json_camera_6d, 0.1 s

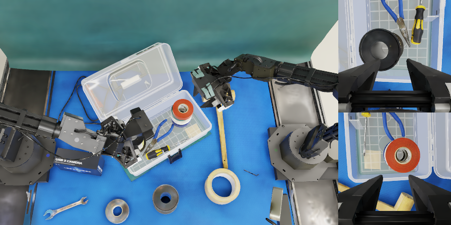R 98 -41 963, -49 46 74, -49 -85 20, 37. L -116 90 921, 27 7 96, 51 83 -21, 39. Camera 1018, 2 -40 -91
{"right": {"position": [0.098, -0.041, 0.963], "rotation": [-0.718, 0.266, -0.643, -0.492, -0.847, 0.199], "gripper": 0.037}, "left": {"position": [-0.116, 0.090, 0.921], "rotation": [0.817, -0.546, -0.189, 0.511, 0.835, -0.206], "gripper": 0.039}}

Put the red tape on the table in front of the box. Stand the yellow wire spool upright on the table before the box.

{"right": {"position": [0.088, -0.034, 0.967], "rotation": [-0.721, 0.283, -0.632, -0.519, -0.825, 0.223], "gripper": 0.038}, "left": {"position": [-0.115, 0.087, 0.919], "rotation": [0.813, -0.548, -0.195, 0.509, 0.833, -0.216], "gripper": 0.040}}
